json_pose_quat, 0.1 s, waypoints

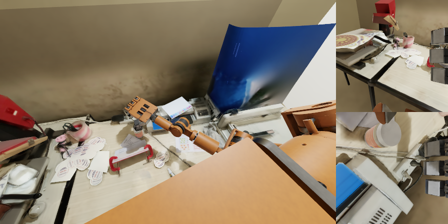R 574 -27 158, 1 1 -100, -94 34 0, 76, tips -131 -43 140, -177 -128 129, -156 -160 127, -132 -186 115. L -33 318 271, 45 70 -56, 89 -27 37, 93, tips -132 47 138, -185 153 123, -160 181 122, -131 205 111. Base. Head -25 48. Camera 83 -25 783, 59 -27 -76, -42 -91 0
{"right": {"position": [0.574, -0.027, 0.158], "rotation": [0.005, -0.575, 0.818, 0.001], "gripper": 0.076, "thumb": [-0.131, -0.043, 0.140], "index": [-0.177, -0.128, 0.129], "middle": [-0.156, -0.160, 0.127], "ring": [-0.132, -0.186, 0.115]}, "left": {"position": [-0.033, 0.318, 0.271], "rotation": [0.125, -0.655, -0.590, -0.455], "gripper": 0.093, "thumb": [-0.132, 0.047, 0.138], "index": [-0.185, 0.153, 0.123], "middle": [-0.160, 0.181, 0.122], "ring": [-0.131, 0.205, 0.111]}, "base": [0.000, 0.000, 0.000], "head": [-0.438, 0.839]}

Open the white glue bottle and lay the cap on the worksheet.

{"right": {"position": [0.572, -0.025, 0.155], "rotation": [0.005, -0.586, 0.811, 0.004], "gripper": 0.083, "index": [-0.185, -0.134, 0.127], "middle": [-0.164, -0.166, 0.125], "ring": [-0.138, -0.191, 0.113]}, "left": {"position": [-0.034, 0.318, 0.271], "rotation": [0.125, -0.656, -0.589, -0.455], "gripper": 0.092, "thumb": [-0.131, 0.047, 0.138], "index": [-0.186, 0.153, 0.123], "middle": [-0.160, 0.182, 0.122], "ring": [-0.132, 0.205, 0.111]}, "head": [-0.440, 0.839]}
